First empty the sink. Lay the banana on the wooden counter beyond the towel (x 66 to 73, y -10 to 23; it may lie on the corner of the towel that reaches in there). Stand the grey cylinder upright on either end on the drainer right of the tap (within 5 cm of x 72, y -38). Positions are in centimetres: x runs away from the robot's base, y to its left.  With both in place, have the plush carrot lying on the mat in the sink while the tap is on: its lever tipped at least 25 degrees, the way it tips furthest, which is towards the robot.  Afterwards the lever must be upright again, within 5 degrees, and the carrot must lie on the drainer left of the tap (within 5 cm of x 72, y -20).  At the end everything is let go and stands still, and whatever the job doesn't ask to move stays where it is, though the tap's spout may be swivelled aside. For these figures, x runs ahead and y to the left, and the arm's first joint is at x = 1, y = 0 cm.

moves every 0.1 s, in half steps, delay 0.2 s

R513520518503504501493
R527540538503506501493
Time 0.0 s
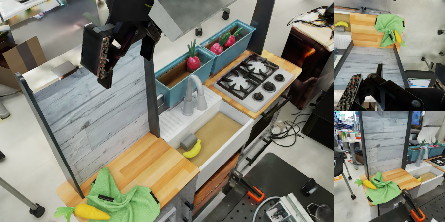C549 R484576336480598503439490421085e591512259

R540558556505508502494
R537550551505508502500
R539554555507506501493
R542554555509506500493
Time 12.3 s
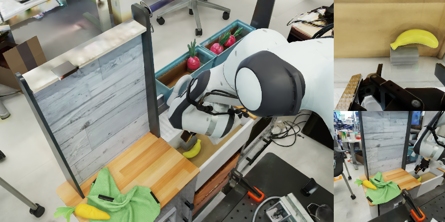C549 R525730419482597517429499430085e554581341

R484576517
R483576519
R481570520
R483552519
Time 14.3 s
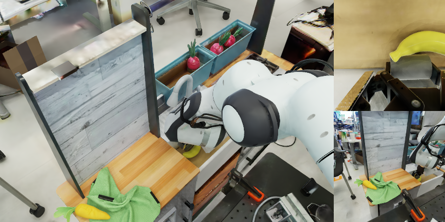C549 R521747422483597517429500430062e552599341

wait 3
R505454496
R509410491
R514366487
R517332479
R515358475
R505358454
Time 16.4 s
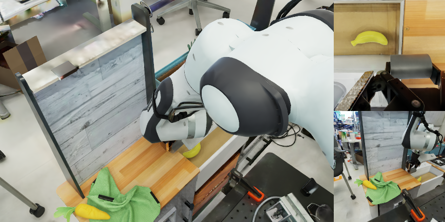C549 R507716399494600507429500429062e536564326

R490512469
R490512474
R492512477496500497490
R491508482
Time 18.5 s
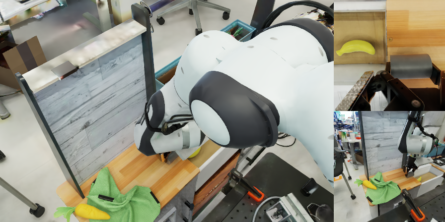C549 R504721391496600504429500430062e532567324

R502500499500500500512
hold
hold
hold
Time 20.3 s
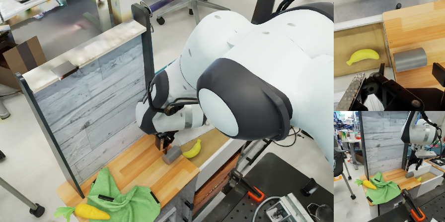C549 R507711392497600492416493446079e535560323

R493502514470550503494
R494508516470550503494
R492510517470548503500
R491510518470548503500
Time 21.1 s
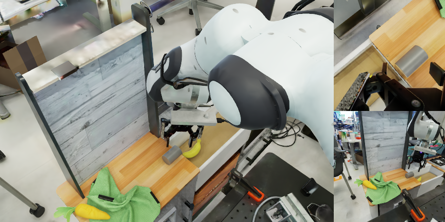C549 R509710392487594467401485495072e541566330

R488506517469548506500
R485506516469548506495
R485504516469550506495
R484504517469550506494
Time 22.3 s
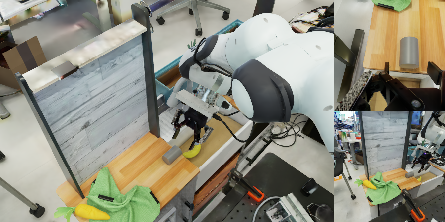C549 R512712396456576451425498566065e553580341

R477494507495506504500
R477494507496504506500
R480496505496504506500
R486498504497502504500
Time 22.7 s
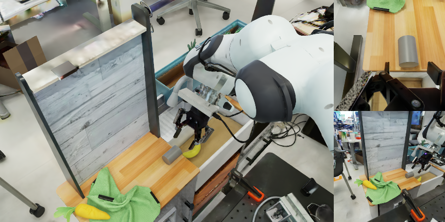C549 R512712397453574451428501570065e555582342

R493500503
hold
hold
hold
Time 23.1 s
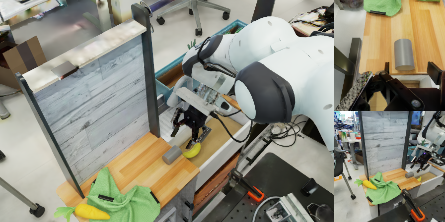C549 R510711397452572451429501570065e555583342

hold
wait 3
R486520484
R472542469500496500500
R475542470
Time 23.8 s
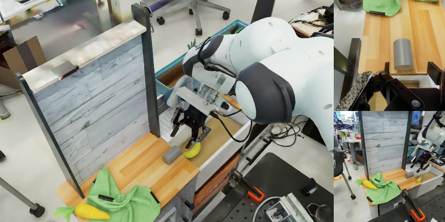C549 R509712397451572451429500571065e555583342

R473552471
R473556475505498497500
R478546486508500498500
R485536492508500498500
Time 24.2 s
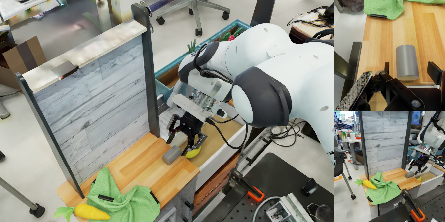C549 R506716392451570448428502570065e554586342

R494522501508498498500
R500514504508498498500
R502510508508498498500
R503510507508498498500
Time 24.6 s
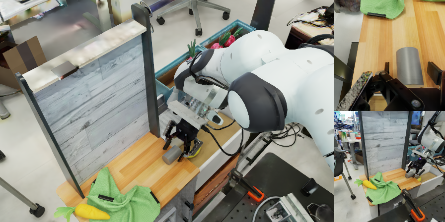C549 R503720390451570448429502570065e553588342

R503510507508498498500
R503510505506498499500
R502508504506498499460
R502506499504498500460
R501506497502498499460
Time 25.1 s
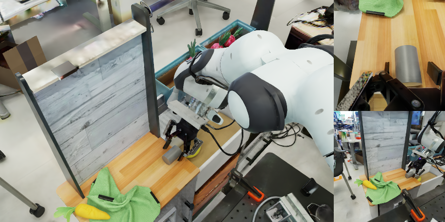C549 R503720391451571449429501570063e553588342

R503502496502498499460
R505502496500500500460
R505500497500500500460
R505500497499500498460
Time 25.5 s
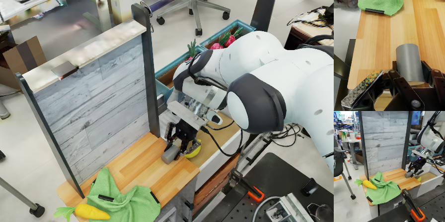C549 R503721391451572450428500570041e552588341

R505500497499500498460
R505500497
R505500497
R505500497
R505500497
R525474510512492492490
R546448522524484484490
R564432536536476478490
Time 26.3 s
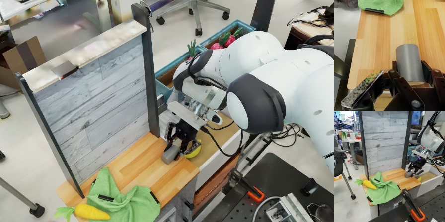C549 R503721391451572450428500570041e552587341

R566416542540472477490
R563422543540470477490
R560436542540468477490
R562458546540468477490
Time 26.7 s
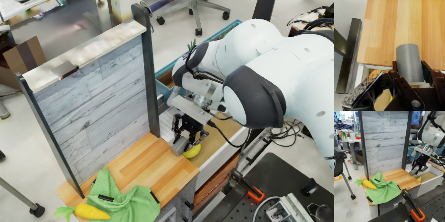C549 R512716398464584460422496562041e549579339

R563476550540468477490
R563486554539468475490
R563488559539468475490
R560488562540468477490
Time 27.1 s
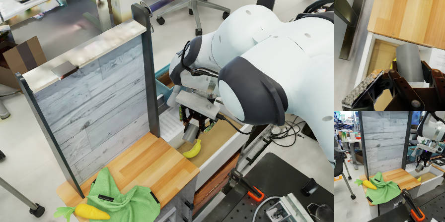C549 R522711407480595475413495549041e545570334

R557486564538468478490
R551486566538466478490
R544486570538466478490
R533490570539464484490
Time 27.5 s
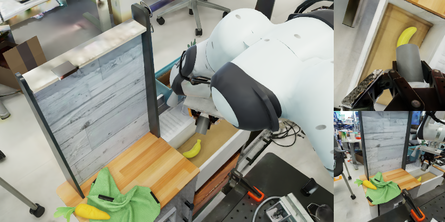C549 R533711418495600494407498536041e542569332

R525494572540462490490
R516500572539460497490
R508504574537458503490
R501506577537458507490
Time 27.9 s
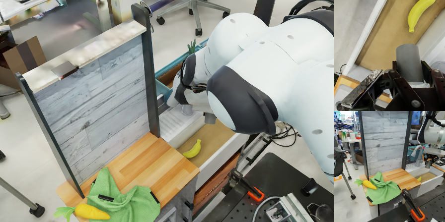C549 R540709427504599513403501522041e540569331

R497504583536458512490
R494502589537458513490
R492498595539460512490
R490496604542460513490
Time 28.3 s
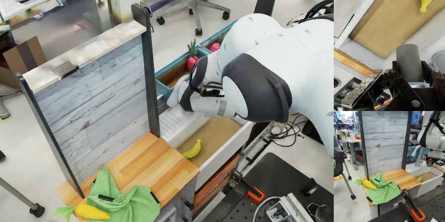C549 R544709436500595532400500502041e547571336

R490494609542460513490
R493494612544460513490
R498494614544462513490
R501492595535474512490
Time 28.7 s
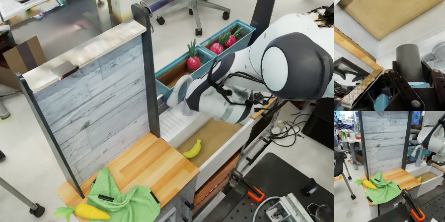C549 R544710447487587548403498477041e567577344

R500504584530482512490
R497510572527488510490
R490510567524490509490
R494510563521492508490
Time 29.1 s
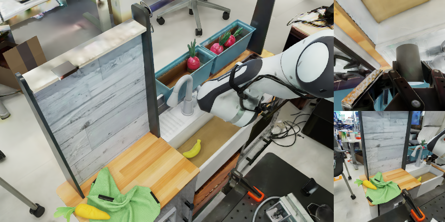C549 R545712454476580556407498463041e584587348

R501506559521494508490
R510500557519496507490
R516496557517498508490
R520496551514500507490
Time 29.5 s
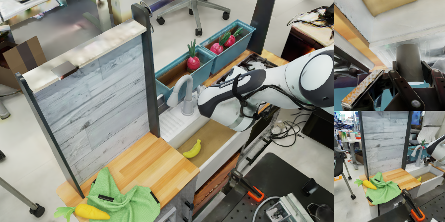C549 R541716458470575559411499455041e588598347

R520498546512502506490
R521500539509502505490
R521498534506504504490
R521498530505504502490
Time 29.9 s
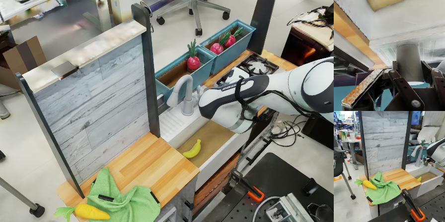C549 R541717461467572562412500453041e590603347

R522498527
R522498527
R521498525
R520498524
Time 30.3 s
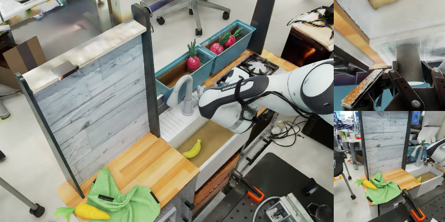C549 R541717461467571563411500454041e590605347

R515498517
R510498511
R503498505
hold
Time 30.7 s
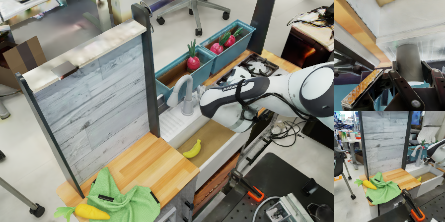C549 R543717464468570564411501455041e590607346

hold
R496498497
R496498497
R496498497
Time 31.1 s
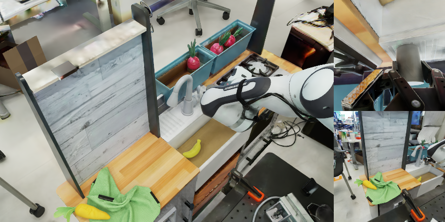C549 R543717465468569565411501455041e590608346

R496498497
R496498497
R496498497
R496498497
R498498496
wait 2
R499498498498498501518
R499498498498498501518
R499498498498500501518
R502496499500500500512
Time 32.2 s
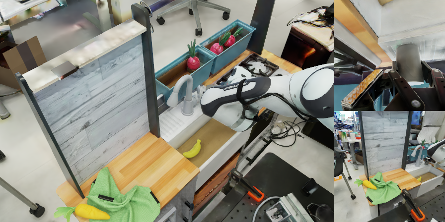C549 R543718465468570564411500455044e591608346

R503494501
R503494501
R503494501
R503494501
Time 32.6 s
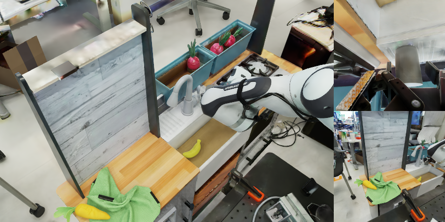C549 R543718464467570563411500454059e591608346

R503494501
R500496500
hold
hold
R513472476496504497500
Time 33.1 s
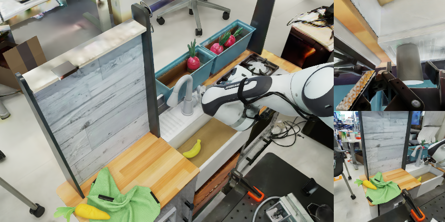C549 R543717465467570563411500454058e591607346

R528442451491506495500
R533434434478512491500
R537434423465518486500
R527448421460528490500
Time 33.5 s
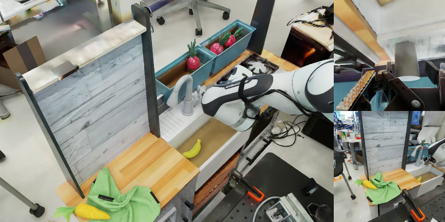C549 R544714462468571563411500455058e591601347

R512460423463538496500
R497472424466544503500
R489488421468548506500
R486498420469548508494
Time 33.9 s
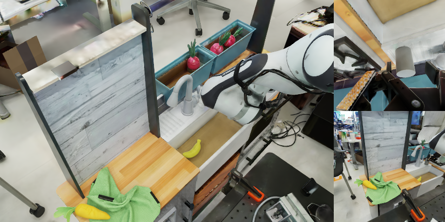C549 R548708452478582554406498466058e584582347

R483500422471548509494
R476500427471548509493
R471500430471548509500
R462502434474548510500
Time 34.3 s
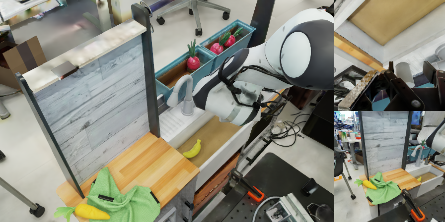C549 R549710440488589545401492489052e571572344

R454504436475548512500
R441516435479550512500
R433526434479550512500
R424536437482550513500
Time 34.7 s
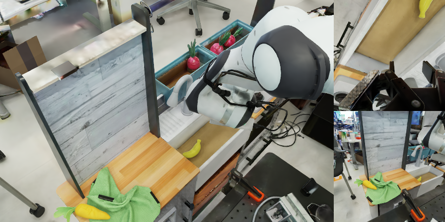C549 R548712429494594534402488515050e558568339

R417544442484550512500
R430536465491536509500
R433542470491534509500
R435542475493532508500
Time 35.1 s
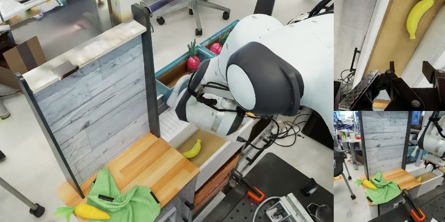C549 R541716418497597526409486539050e547568335

R436542477491530509500
R440532491494522507500
R440530495496518506500
R441528501496516506500
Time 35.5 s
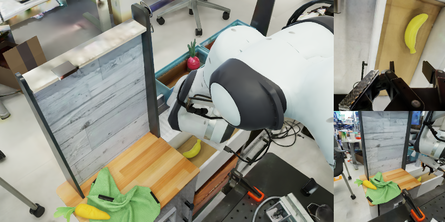C549 R537721412498598521417487554050e541570332

R441526501497516508500
R442526503499514507500
R443524505499512507500
R443524507498510505500
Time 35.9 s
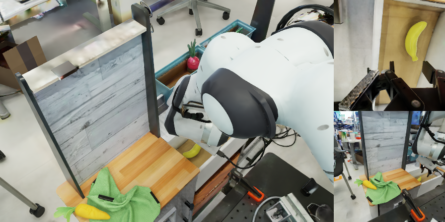C549 R535724408499598518422488561050e538572331

R443524507498510505500
R443522507498510505500
R444520509501508506500
R448518511501504506500
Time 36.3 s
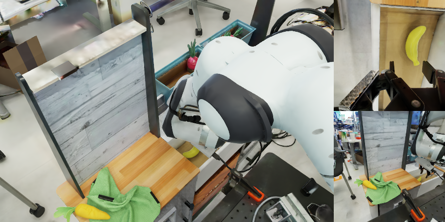C549 R534726407499599517425488566050e536573330

R451514514
R452512516
R452512516
R452512516
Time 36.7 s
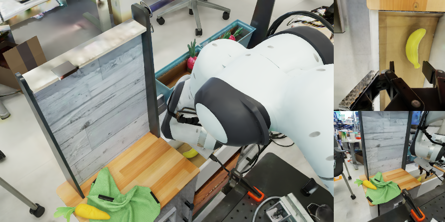C549 R533726406499599516427488567050e535574329

R457510516
R467508515
R482504513
R495500509
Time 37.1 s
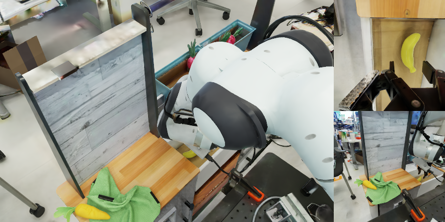C549 R528728407497599516428487568050e534576329

R503498505
R505496502
R504496498
R503496496
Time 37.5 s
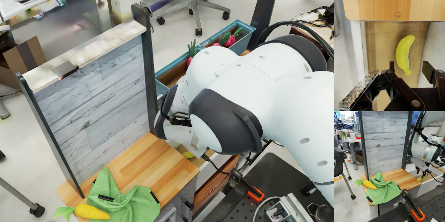C549 R527729408497598517427486567050e533578329

R500496496
R500496496
R500496496
R500496496
R500496496
R500496496
R503526501500498500500
R504554509500496500500
R505584515500492500500
R505580520502492499500
R501584526502492499500
